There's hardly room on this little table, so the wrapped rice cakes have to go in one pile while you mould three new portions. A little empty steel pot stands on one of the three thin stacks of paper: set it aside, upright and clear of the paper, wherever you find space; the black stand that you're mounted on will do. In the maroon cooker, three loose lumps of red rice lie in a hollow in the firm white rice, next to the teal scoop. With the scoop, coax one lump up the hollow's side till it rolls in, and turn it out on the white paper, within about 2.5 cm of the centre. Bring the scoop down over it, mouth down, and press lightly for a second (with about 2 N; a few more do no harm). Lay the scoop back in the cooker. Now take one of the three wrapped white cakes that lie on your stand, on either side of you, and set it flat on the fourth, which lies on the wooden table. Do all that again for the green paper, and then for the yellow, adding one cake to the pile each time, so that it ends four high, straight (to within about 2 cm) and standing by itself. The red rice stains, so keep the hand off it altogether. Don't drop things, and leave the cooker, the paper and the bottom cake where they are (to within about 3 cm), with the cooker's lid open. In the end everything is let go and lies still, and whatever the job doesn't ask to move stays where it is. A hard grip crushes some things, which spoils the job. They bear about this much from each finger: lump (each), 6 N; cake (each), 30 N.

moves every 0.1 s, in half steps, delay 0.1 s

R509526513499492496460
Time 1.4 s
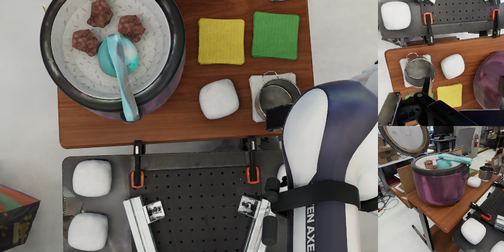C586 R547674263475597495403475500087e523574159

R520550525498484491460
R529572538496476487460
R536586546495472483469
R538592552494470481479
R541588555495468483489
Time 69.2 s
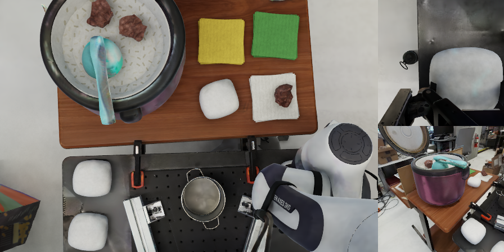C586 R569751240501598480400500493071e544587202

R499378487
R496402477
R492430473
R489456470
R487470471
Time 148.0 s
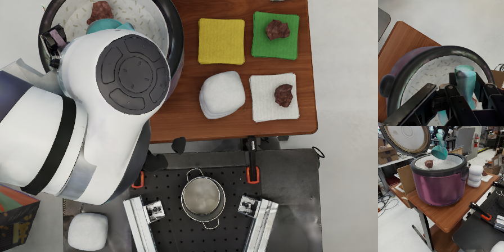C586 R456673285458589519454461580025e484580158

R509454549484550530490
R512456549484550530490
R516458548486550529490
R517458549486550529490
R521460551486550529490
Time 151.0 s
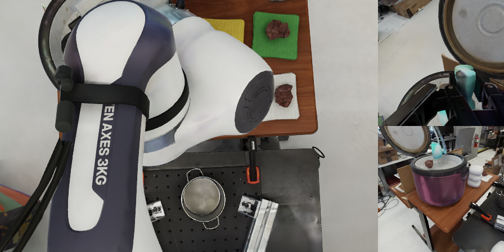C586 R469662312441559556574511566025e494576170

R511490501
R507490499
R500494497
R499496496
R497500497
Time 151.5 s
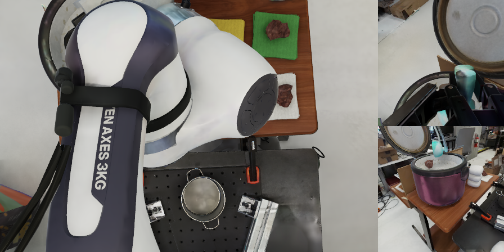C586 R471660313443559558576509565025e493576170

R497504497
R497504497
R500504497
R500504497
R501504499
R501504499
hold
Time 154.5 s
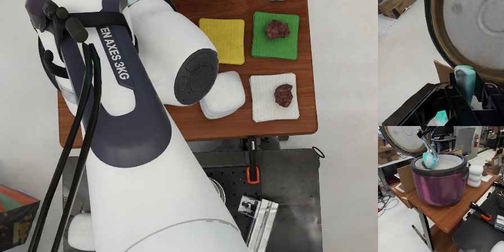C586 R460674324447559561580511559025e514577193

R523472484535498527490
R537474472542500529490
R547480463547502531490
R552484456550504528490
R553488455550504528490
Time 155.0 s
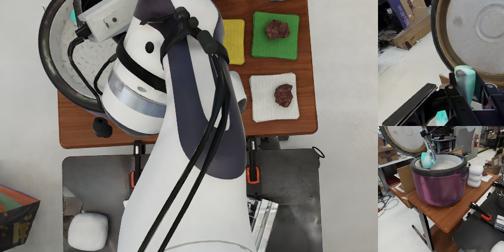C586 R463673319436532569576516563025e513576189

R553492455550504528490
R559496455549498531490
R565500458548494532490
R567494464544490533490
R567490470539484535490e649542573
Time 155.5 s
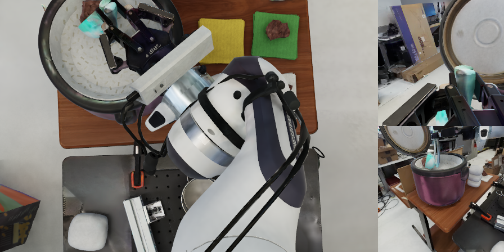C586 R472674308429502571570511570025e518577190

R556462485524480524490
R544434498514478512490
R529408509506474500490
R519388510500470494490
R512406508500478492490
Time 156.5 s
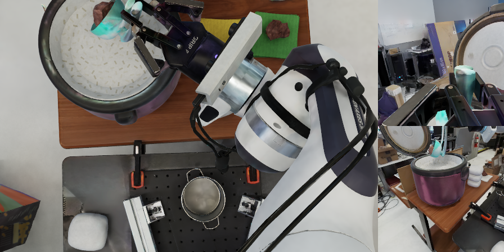C586 R480662306416494555554511584025e523577190

R506484497
R506488497
R503492497
hold
hold
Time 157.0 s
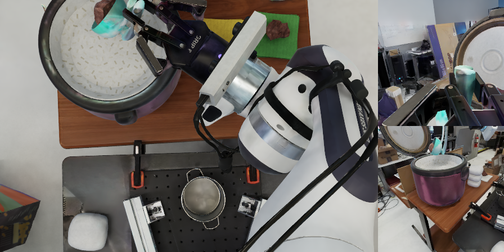C586 R481660306416493554554510584025e522576189

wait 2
R501500504
R501500504
R501500504
R501500504
R501500504
R501500504
R531496504506498500490
R559492506510496499490
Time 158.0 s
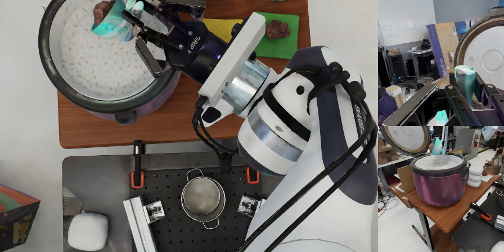C586 R481660306417494555554510584025e522576189

R576490504513494496490
R592488506516492497490
R596490508519492497490
R589492509519490497490
R592494509519490497490
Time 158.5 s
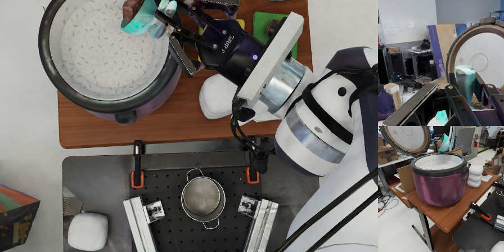C586 R497657305415493553553504585025e528577189

R592496509519490497490
R589496509519490497490
R592496509520490495490
R594498509520490495490
R590500508519490494490
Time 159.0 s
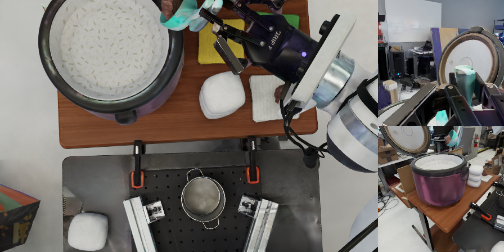C586 R513655306413491549549495587025e538580191

R593504508519490494490
R596508508519488494490
R590510508517488495490
R590528508519488494490e582552534
R590546508520488493490e586562538
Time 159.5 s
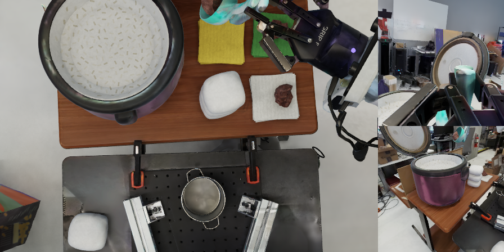C586 R529653306411490544545486588025e549585193

R576554507519490491490
R556578509516490491490
R541596509515488489490
R524592508513488491490
R514602509512490489490
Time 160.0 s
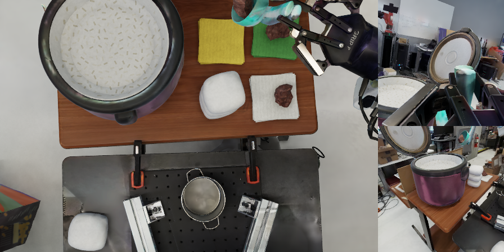C586 R540662306409491540542476588025e559592196

R507612510511490488490
R502604509508492488490
R501612510506494486490
R501620510507494483490
R500610508505494485490
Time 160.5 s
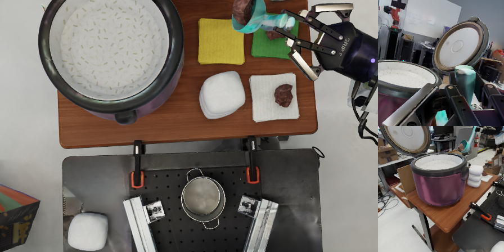C586 R540675306408492537538471588025e565599200

R500616508507494483490
R498624507507494483490
R498614507505494485490
R497620506505494485490
R497626506507494483490e516562550
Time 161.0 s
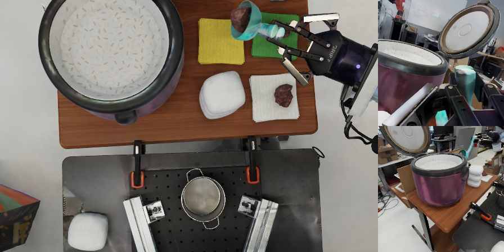C586 R540689306407496536535467588025e569606204

R497614506505494485490e512556546
R496616504507492483490
R494616503508488482490
R493606501514478474490
R492594500519468470490
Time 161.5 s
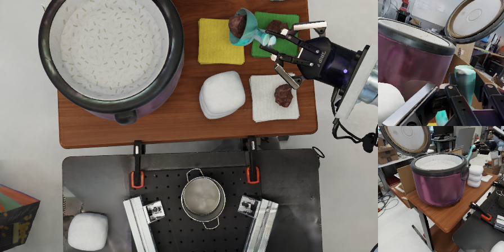C586 R539702305405500532530461587025e571613209

R491580502523460466490
R490570504525456464490
R491562502526454466490
R493560498526452466490
R496560496526450469490
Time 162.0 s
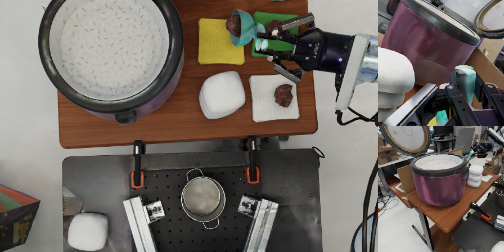C586 R537708306402516511501446584025e570618215

R499562493526450469490
R500564492527452470490
R503564489528452472490
R507566483535456476490
R511566479541456482490
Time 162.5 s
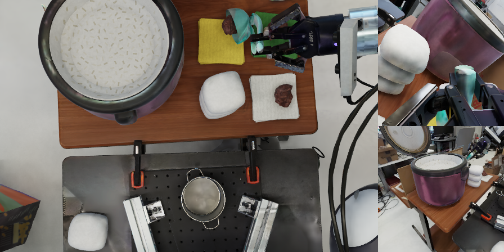C586 R536712305406533490470435570025e567620221

R515568475543458485490
R517568474543460488490
R517568477544460490490
R515568481546460488490
R515570487549460488490
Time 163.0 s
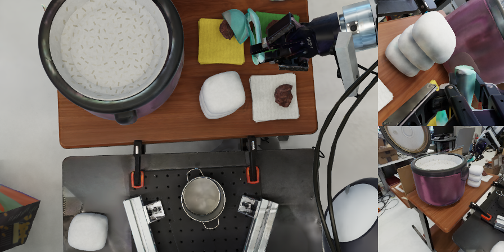C586 R538718300412542480453423543025e565620222

R515572492547460487490
R513572494547460487490e482508519
R513572496549460486490e482504519
R512572495550460484490
R515574492549460483490
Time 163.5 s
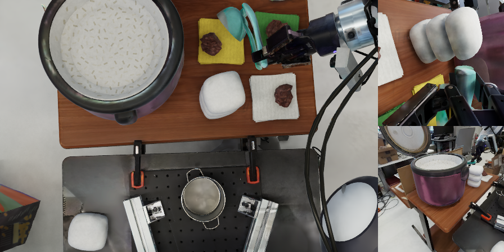C586 R541724300418552476444417509025e564620223

R515570487549462480490
R514564485548462478490
R512558484549464477490
R512554484549462477490
R514550482551462476490
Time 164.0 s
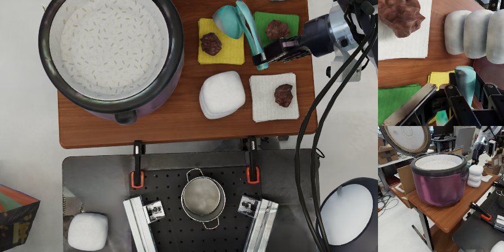C586 R543732302428566479439425476025e563617222

R514550482551462476490
R515546484550464474490
R515542484548464476490
R515534484545464470490
R515528487546464467490
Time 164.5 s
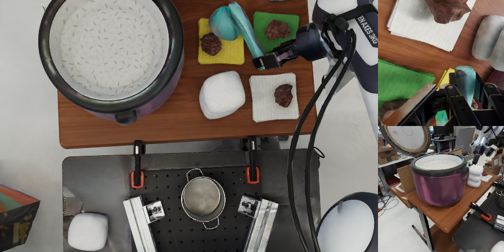C586 R545738303440579489437444446025e560610219

R513522488544464463490
R511518488543464461490
R511514488543464461490
R512514486542464460490
R512514486542464460490
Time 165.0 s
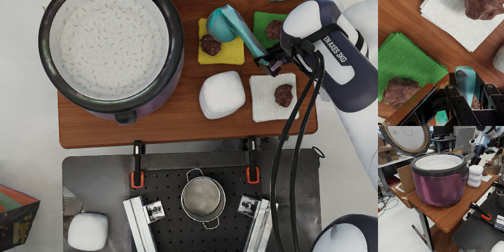C586 R546740306457590503439474426025e556603216

R512514486540464461490
R509512483530470470490
R507510481519478480490
R507508483509482486490
R506508486506486489490
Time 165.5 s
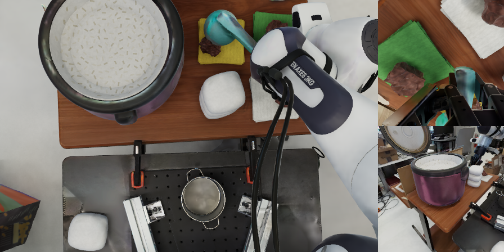C586 R547740305469594514445494417025e553599213

R506510489506488492490
R506510492506488492490
R506510492503490494490
R503506494502494496490
R503504497
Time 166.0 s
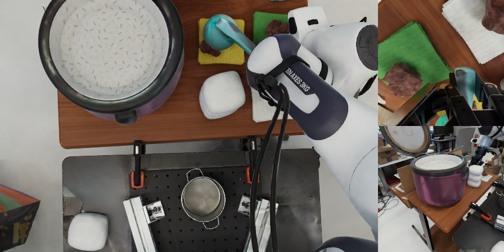C586 R547741304471595514449497414025e553598213

hold
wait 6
R499484501
R497468500499496499490
R494466497496486496490
R489466491495476494490
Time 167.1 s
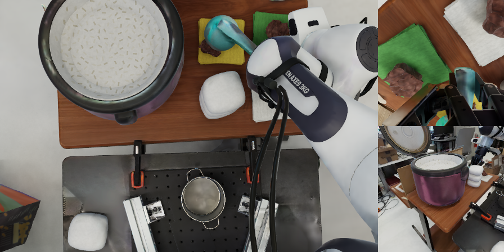C586 R548740304473595514451499413025e553597212

R485480492493474493490
R485494492495476494490
R489512497496484496490
R493526498496492498490
R497534500
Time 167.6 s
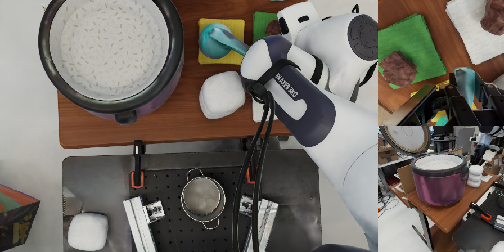C586 R547739302476597509462499407025e550596212

R496540504
R494534508
R494534514
R495532518
R496532520
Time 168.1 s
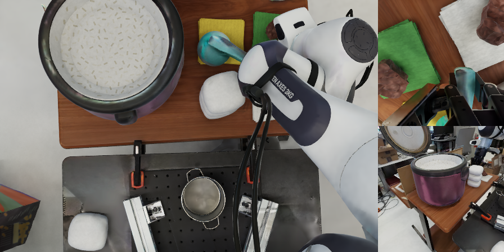C586 R546743300476597506463497407025e551598214

R500528521503506503490
R503522524503510503490
R506516524503514503490
R507512526503518503490
R504510526501520504490
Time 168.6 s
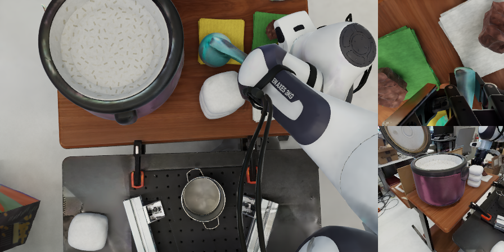C586 R548746300477597508461498408025e552599215

R504510526501520504490
R503510524501522504490
R503510524501522504490
R500510524501518504490
R496510522501514504490
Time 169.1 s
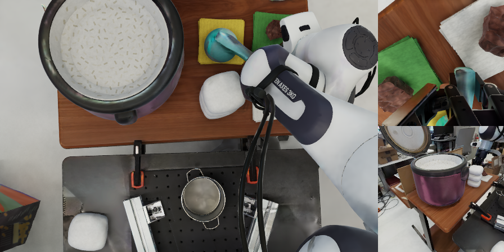C586 R550746300478597509453498412025e552599215

R495510521501512504490
R495510521501510504490
R495510521501508504490
R496508520501506504490
R496508517
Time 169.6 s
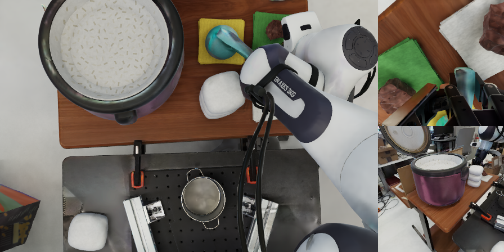C586 R549746301477597510450498413025e552600215

R498506513
R498504507
hold
hold
hold
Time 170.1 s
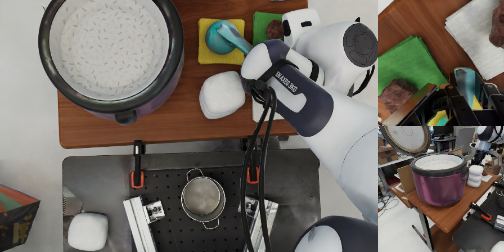C586 R549747303476597511449497414025e552601217

R500498497
R500498497
R500498497
R500498497
R500498497
R500498497
R500498497
R500498497500500497490
R500498497499500496490
R500498497
R502498496497500494490
R503498494496500493490
R503496494496500493490
R503496494496500493490
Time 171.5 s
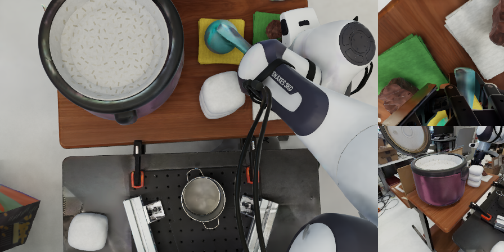C586 R549747303479597510449498414025e551601217

R503496494497500494490
R503498494
R502500493496500496490
R502502493
R500502494496498496490
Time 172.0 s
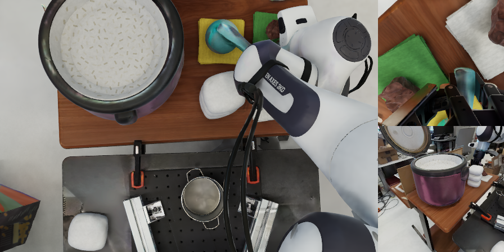C586 R549747303482598509449498414025e549600218

R499502496
R497502497496498496490
R497502497
R497502497
R497500497
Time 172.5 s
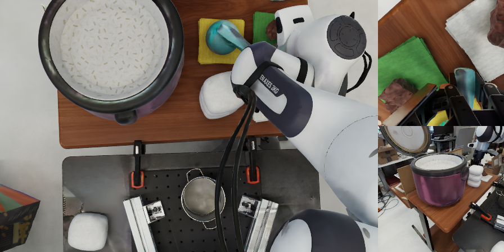C586 R550747303485598508449499414025e547600219

R497500497
R497484497
R497468497
R496454498
R497442500
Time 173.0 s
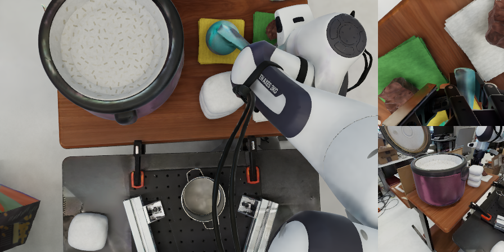C586 R550745303485599507449498414025e546598217

R496420504
R494402505
R494384508
R495374510
R497372511
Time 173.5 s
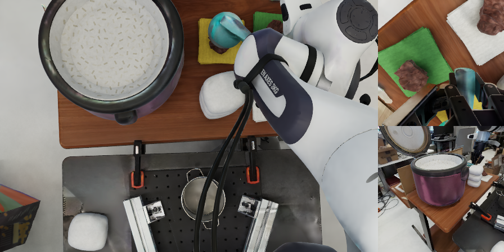C586 R550730304486599506450498414025e541591211

R498372513
R498408513
R497444511
R495476510501500507490
R494494511501500507490
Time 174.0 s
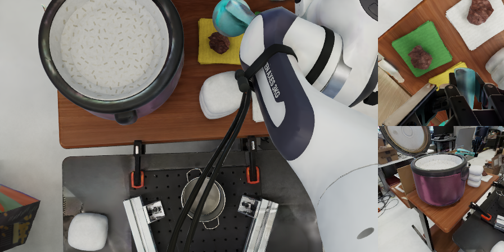C586 R551714304488599506449499414025e536584204

R494500511501500507490
R495498512501500507490
R495498512501500507490
R498500513503498506490
R498502513
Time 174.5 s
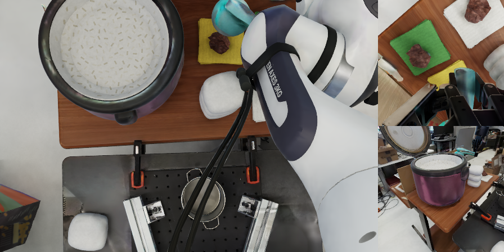C586 R550713305486599506448498414025e536584203

R500504508
R500504506
hold
hold
hold
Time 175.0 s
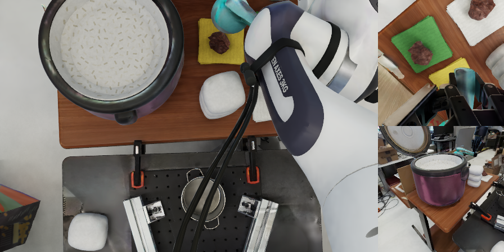C586 R550714306484599506449498414025e537585204

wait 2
R492452488497514497490
R486408478493526495490
R476366465490538492490
R468340456488544489490
R445346442488548487490
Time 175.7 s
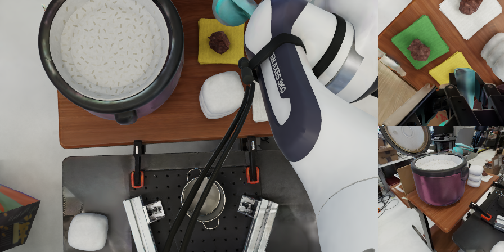C586 R548701305485599505438494421025e531581199

R424362431488550487490
R410406427489546488490
R409444423491540490490
R415474423491536490490
R444490438495528491490
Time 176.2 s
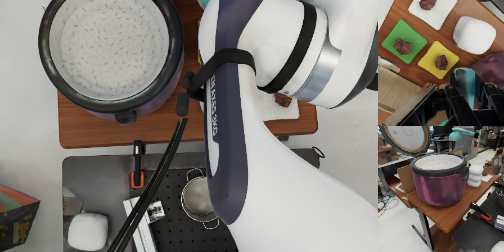C586 R532682296490599500421492439025e517575186

R445496442495526491490
R441496443496528493490
R427496440495530491490
R443496449498524491490
R439494447496524490490
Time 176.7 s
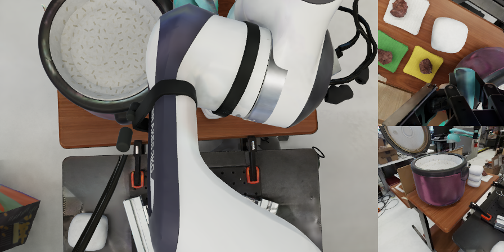C586 R519682289491600498414491450025e510574179

R438492446496526490490
R428492441495530491490
R445494450498524491490
R443494452498524491490
R440494452498526491490e473502446
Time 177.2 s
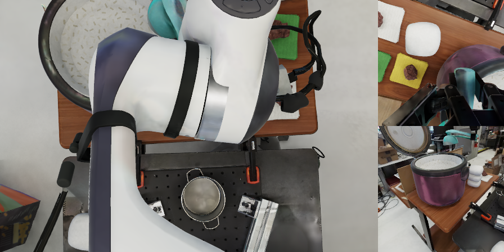C586 R506681283493600495409492461025e505574173

R429494448496528490490e473502446
R444494456498524491490
R443494455498524491490
R440494454498526491490
R430494452498530491490
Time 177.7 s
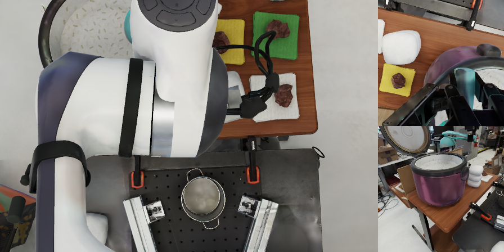C586 R492681277494599492404492472025e501574169

R447496459500524492490
R444496459499524490490
R441498459499526490490
R430498455496530490490
R447498465498524491490
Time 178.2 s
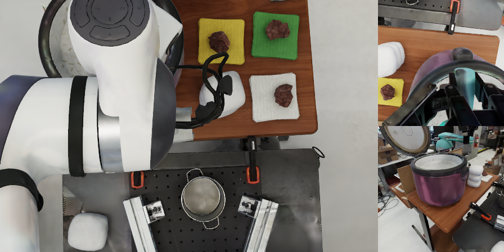C586 R478681271496599489401494485025e498575165

R449514468499524493490
R450530472499524493490
R460534477499522493490
R475550485500516494490
R490558495503512497490
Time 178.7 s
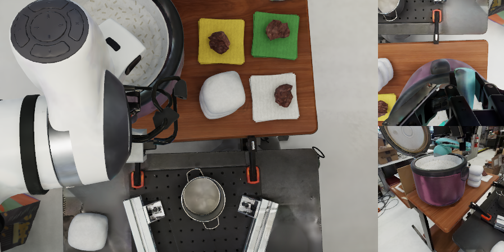C586 R468684265498599486400497495025e497575165

R500558503504510499490
R505556506504508499490
R507550507504508496490
R510542508504506496490
R512532508506506495490
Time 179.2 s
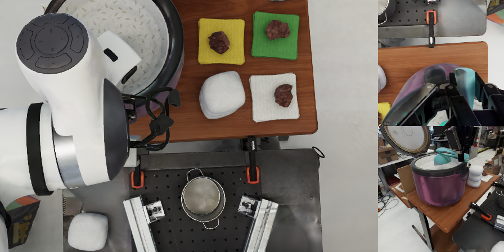C586 R466693264496599486400495497025e498575169

R514528509506504495490
R517526509506504492490e512498513
R515526508506504492490
R514528506505504493490
R510528505506504495490
